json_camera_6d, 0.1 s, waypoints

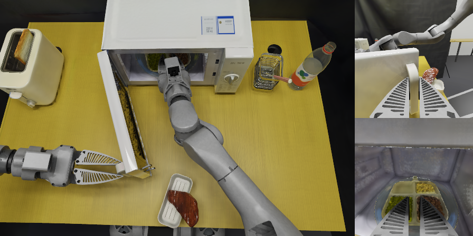R -33 -215 808, -16 -72 68, 98 -20 3, 25. L -158 139 606, 96 14 24, -6 95 -30, 23. Base. Camera 797, -3 -31 -95
{"right": {"position": [-0.033, -0.215, 0.808], "rotation": [-0.113, -0.671, -0.733, 0.980, -0.195, 0.028], "gripper": 0.025}, "left": {"position": [-0.158, 0.139, 0.606], "rotation": [0.272, -0.276, -0.922, -0.060, 0.951, -0.302], "gripper": 0.023}, "base": [0.000, 0.000, 0.000]}

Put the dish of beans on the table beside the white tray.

{"right": {"position": [-0.033, -0.218, 0.812], "rotation": [-0.107, -0.675, -0.730, 0.982, -0.188, 0.029], "gripper": 0.026}, "left": {"position": [-0.157, 0.139, 0.606], "rotation": [0.270, -0.283, -0.920, -0.056, 0.950, -0.308], "gripper": 0.000}, "base": [0.000, 0.000, 0.000]}
